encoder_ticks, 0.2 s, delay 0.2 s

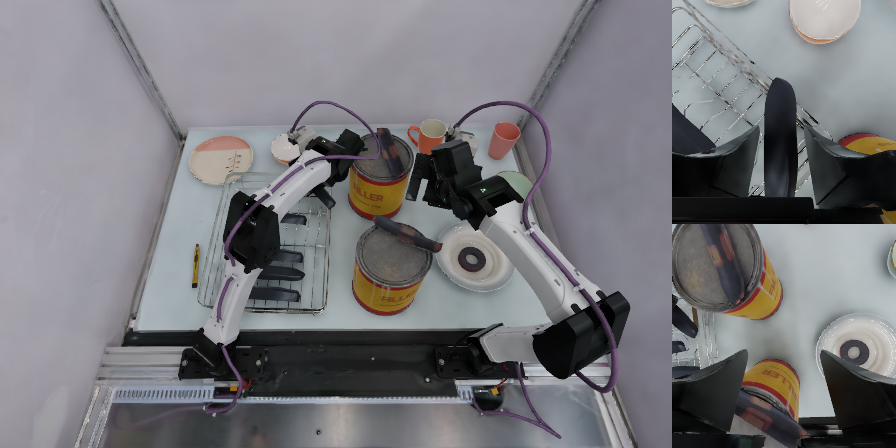R joints 25 75 75 -44 18 30, 330 -193 250, 74 0 -67, -15 -98 -16, 87. L joints -35 135 125 -66 -47 -70, 464 105 130, 56 51 -65, 66 -75 -2, 54. Camera -176 11 953, 52 2 -86, 0 -100 -2
2328,2905,2896,1543,2256,2386,87,1649,3582,3466,1296,1508,1255,54

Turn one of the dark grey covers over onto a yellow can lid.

2328,2905,2896,1543,2256,2386,87,1649,3582,3465,1296,1508,1255,24
